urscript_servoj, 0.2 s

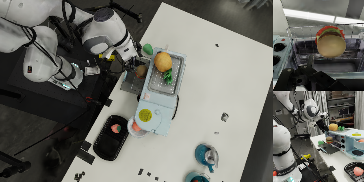R joints 14 -25 6 -163 -17 159 38, 411 134 201, 37 -2 -93, 6 100 0, 88. Camera 497 -180 947, -7 22 -97, 96 29 0
servoj([0.2392, -0.4337, 0.1069, -2.8495, -0.2910, 2.7679, 0.6636])
rq_move(1)

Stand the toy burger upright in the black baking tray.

servoj([0.2423, -0.4139, 0.0967, -2.8454, -0.2786, 2.7583, 0.6553])
rq_move(2)
